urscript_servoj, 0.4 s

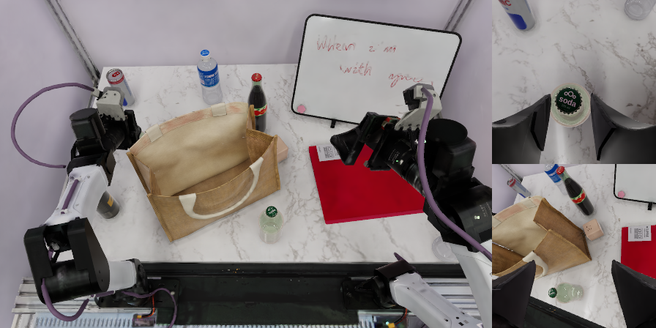R joints 20 48 75 -46 -5 27, 228 -184 372, 85 41 -33, 25 -86 -45, 85. L joints 12 76 47 2 16 8, 399 350 168, 89 -8 -45, -9 -100 0, 44. Camera -157 -1 970, 48 4 -87, 1 -100 -4
servoj([0.3446, 0.8416, 1.3008, -0.7981, -0.0803, 0.4702]) # right
rq_move(0) # right
servoj([0.2170, 1.3349, 0.8266, 0.0289, 0.2756, 0.1425]) # left
rq_move(122) # left

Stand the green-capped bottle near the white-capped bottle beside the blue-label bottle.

servoj([0.2232, 1.3558, 0.8321, 0.0535, 0.2896, 0.1468]) # left
rq_move(255) # left
